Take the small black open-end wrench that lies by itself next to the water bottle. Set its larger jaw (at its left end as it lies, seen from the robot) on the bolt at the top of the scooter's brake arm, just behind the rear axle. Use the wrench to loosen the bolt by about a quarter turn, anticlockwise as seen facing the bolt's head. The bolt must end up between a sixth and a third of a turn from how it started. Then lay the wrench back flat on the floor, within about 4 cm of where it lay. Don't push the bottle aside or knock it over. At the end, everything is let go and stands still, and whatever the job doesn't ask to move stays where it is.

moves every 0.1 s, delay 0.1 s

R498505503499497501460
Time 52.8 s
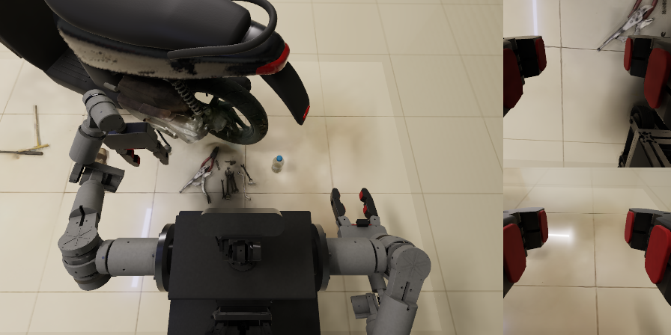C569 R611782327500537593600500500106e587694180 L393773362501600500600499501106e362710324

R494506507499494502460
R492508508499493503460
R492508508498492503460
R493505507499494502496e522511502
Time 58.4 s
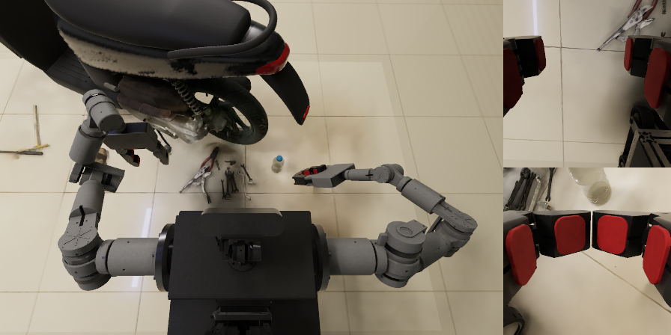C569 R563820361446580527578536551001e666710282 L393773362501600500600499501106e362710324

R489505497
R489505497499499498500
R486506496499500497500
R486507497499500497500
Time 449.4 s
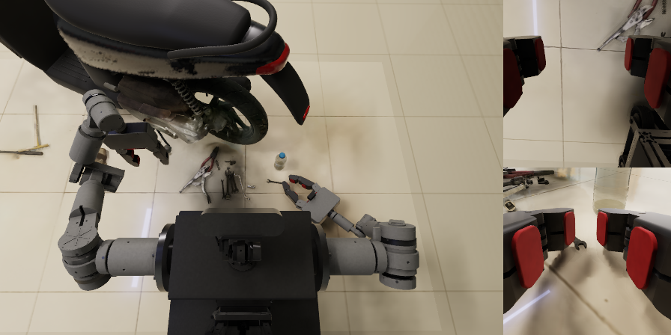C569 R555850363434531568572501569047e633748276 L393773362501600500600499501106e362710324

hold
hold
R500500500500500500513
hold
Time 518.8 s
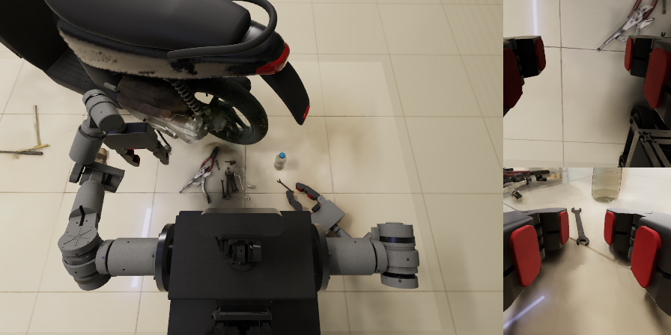C569 R562853351440528575578501563059e627754266 L393773362501600500600499501106e362710324

hold
R499501499500499500505
hold
hold
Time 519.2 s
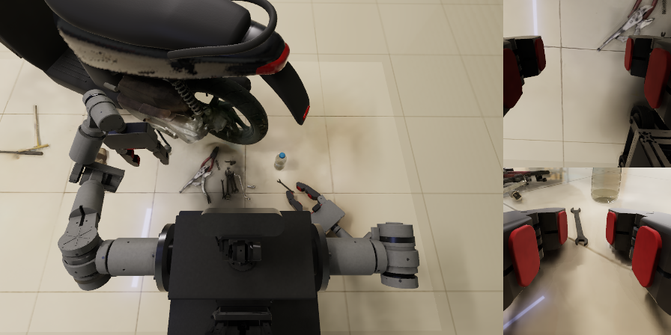C569 R563853351439528574578501563060e626754266 L393773362501600500600499501106e362710324

hold
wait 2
R500501498
R501501497
R501501497
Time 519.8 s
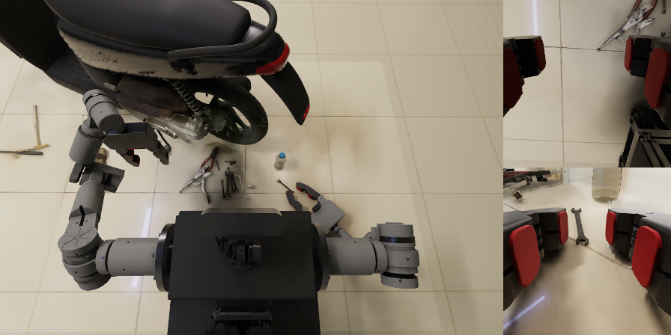C569 R563853351439528574577501563060e626754266 L393773362501600500600499501106e362710324

R500500497
R500500496
R501501496
R501501497
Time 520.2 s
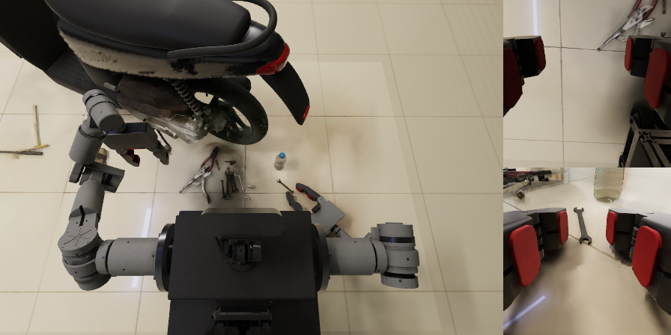C569 R562853349439528574577501563060e626754265 L393773362501600500600499501106e362710324

R501501498
hold
R500502499
hold
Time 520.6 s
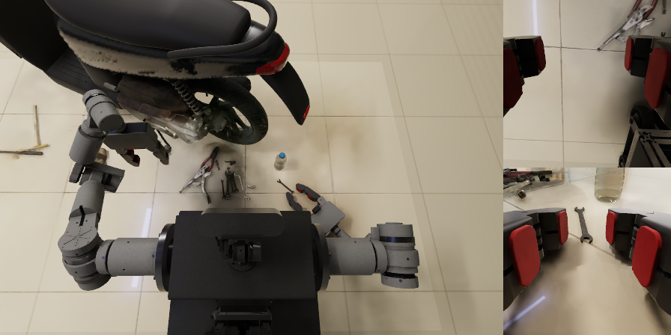C569 R562853349439527574577501564060e625754265 L393773362501600500600499501106e362710324

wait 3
R501501499
R501501498
R502501498
R502501498
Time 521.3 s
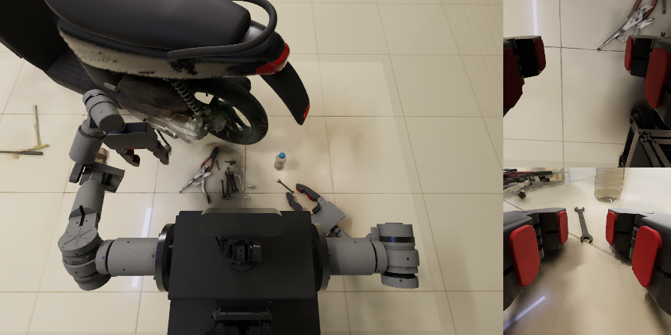C569 R562853349439527574577501564060e624755264 L393773362501600500600499501106e362710324

R501501498
R500501499
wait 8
R501502499
R501502499
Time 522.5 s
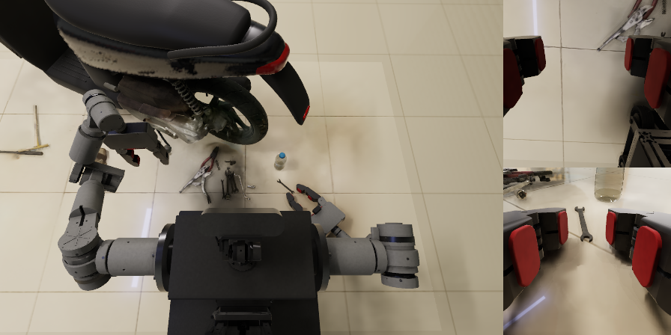C569 R563853348439527574577501564060e624755264 L393773362501600500600499501106e362710324

R500502500
R500503500
R500502499
R500502499e503499501
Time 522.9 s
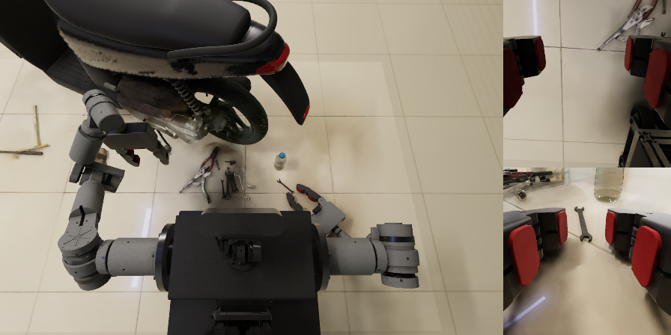C569 R563853348439527574577501564060e623755263 L393773362501600500600499501106e362710324

R501503499
R501502500
R501502499
R500502499
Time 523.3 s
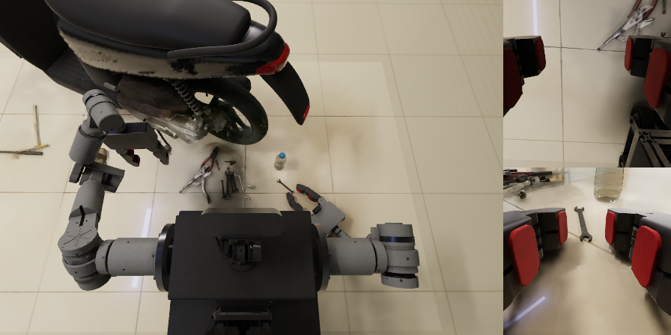C569 R563853348439527574577501564060e623755264 L393773362501600500600499501106e362710324

R500502500
R501502499
R501503499500500499460
R500503499500500499460
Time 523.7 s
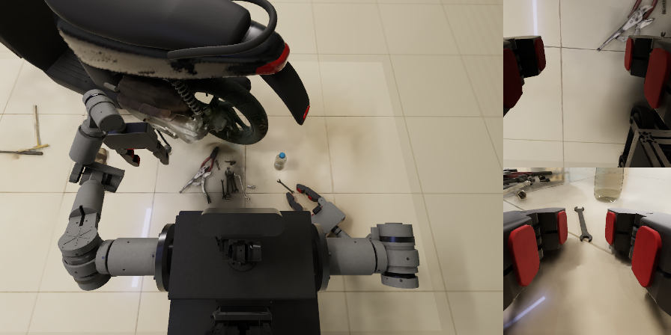C569 R563853348439527574577501564037e623755264 L393773362501600500600499501106e362710324

R500502500500500500496
R501502499499500500485
R500500500500500500500
R500500500500500500500
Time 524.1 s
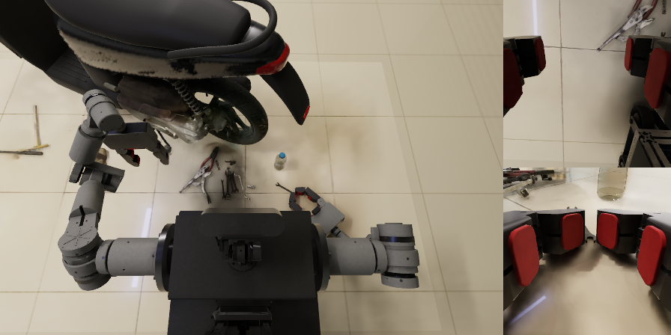C569 R562853348438527574577500564002e623755263 L393773362501600500600499501106e362710324

R500502499
hold
hold
hold
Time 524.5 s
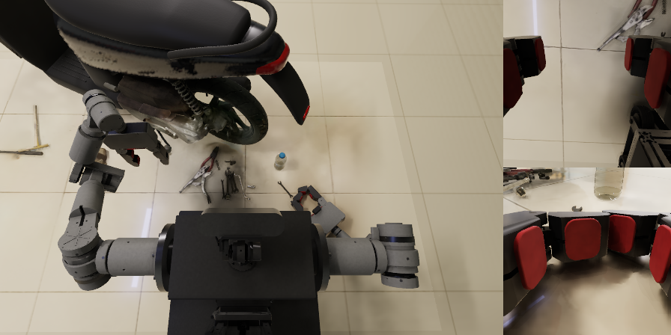C569 R563854348439528574577500564000e623755264 L393773362501600500600499501106e362710324

hold
hold
hold
hold
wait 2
